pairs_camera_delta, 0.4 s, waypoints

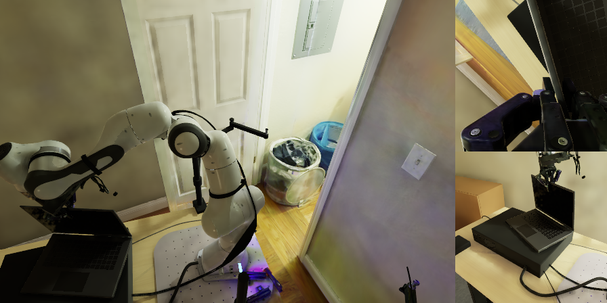R -569 225 958, 10 64 76, -37 73 -57, 13. Camera 1000, 0 -76 -65

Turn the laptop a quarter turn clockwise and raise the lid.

position x=+40 y=-7 z=-6 rotation rx=+0.4 ry=+15.8 rz=+15.2 grip=-13
